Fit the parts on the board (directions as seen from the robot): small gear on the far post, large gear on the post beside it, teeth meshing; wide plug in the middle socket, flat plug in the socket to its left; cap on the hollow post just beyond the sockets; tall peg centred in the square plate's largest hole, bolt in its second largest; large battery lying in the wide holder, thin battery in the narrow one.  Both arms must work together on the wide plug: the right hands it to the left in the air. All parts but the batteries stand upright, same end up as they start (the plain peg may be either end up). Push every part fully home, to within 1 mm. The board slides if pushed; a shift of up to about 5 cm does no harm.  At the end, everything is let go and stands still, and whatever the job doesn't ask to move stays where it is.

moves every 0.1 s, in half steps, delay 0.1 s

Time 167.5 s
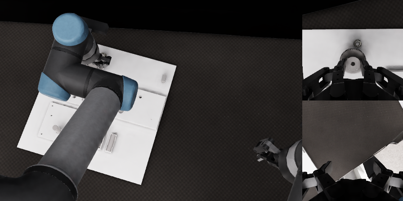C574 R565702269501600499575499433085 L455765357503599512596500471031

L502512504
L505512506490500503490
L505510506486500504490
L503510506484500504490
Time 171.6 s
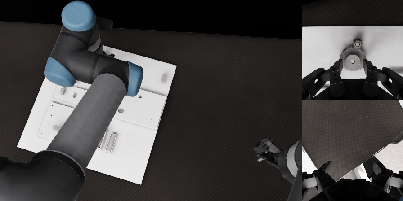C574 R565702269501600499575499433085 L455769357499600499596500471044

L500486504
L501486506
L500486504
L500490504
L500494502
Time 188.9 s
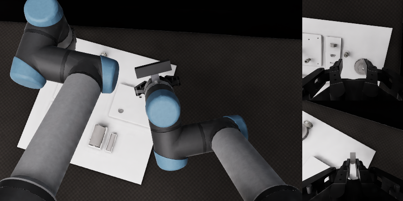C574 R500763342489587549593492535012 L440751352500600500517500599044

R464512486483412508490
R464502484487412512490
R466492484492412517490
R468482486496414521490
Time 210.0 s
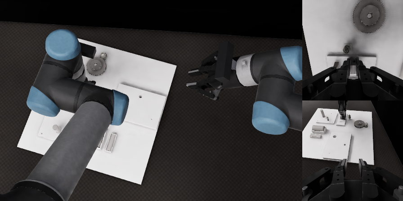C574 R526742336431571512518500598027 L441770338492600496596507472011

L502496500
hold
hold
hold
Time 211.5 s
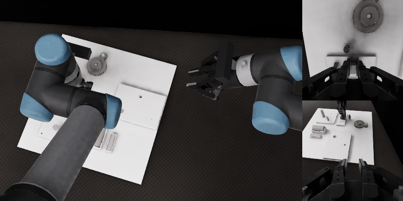C574 R526742336431571512518500598027 L441770338500600500596500472011

L498496500500500500513
L498488500500500500507
L498480500
L498474500
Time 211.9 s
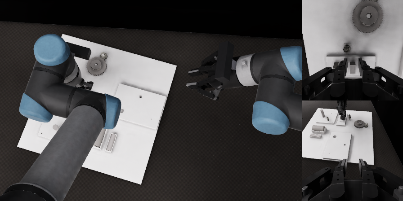C574 R526742336431571512518500598027 L441769337500600500596500472024

L498468502
L498474502
L498480502
L498488504
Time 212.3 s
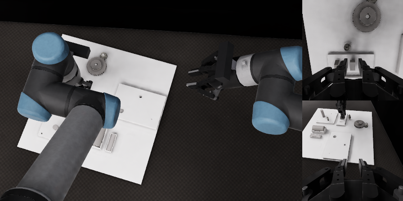C574 R526742336431571512518500598027 L441766337500600500596500472024

L498492504
L498494504
L498496504
hold
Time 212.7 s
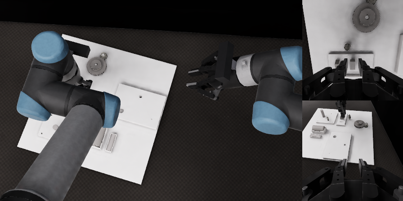C574 R526742336431571512518500598027 L441766337500600500596500472024

hold
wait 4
L487474495
L454412485
L422350471
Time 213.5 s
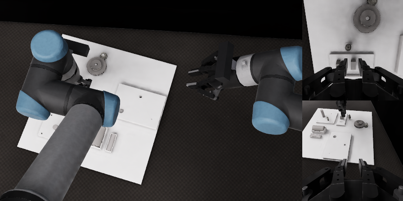C574 R526742336431571512518500598027 L440764337500600500596500472024

L414334466
L430364470
L453410477
L474450487
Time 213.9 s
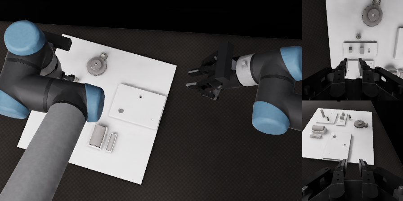C574 R526742336431571512518500598027 L431746334500600500596500472024

L489476493
L496488496
L500494498
hold
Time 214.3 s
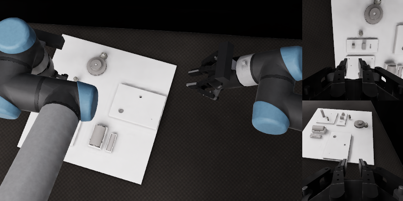C574 R526742336431571512518500598027 L429743333500600500596500472024

hold
hold
hold
hold
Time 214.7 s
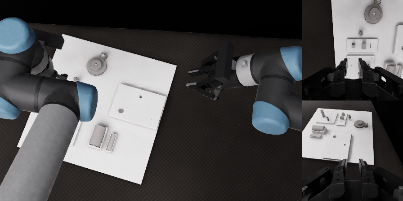C574 R526742336431571512518500598027 L429743333500600500596500472024

hold
hold
hold
hold
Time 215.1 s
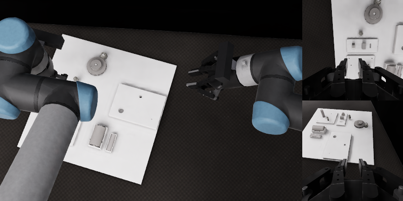C574 R526742336431571512518500598027 L429743333500600501596500472024

hold
hold
hold
hold
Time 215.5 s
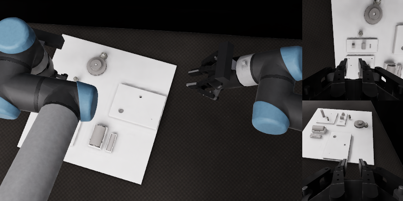C574 R526742336431571512518500598027 L429743333500600501596500472024

hold
hold
hold
hold
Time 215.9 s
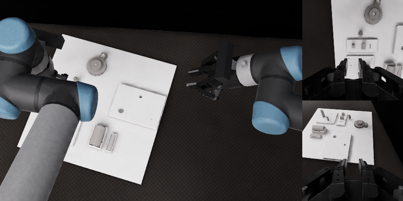C574 R526742336431571512518500598027 L430743333500600501596500472024

done
